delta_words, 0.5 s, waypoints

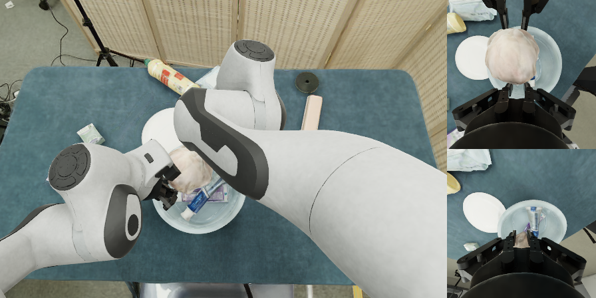R -32 678 265, -25 95 -17, 61 2 -79, 27. L -136 693 171, 24 96 15, 62 -4 -78, 27. Camera 851, 0 93 37, 100 0 0

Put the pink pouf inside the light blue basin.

R left 11 down 15 near 14 tipnear 2 ccw 2 close 1 L right 10 down 1 away 13 tipaway 2 ccw 1 close 1
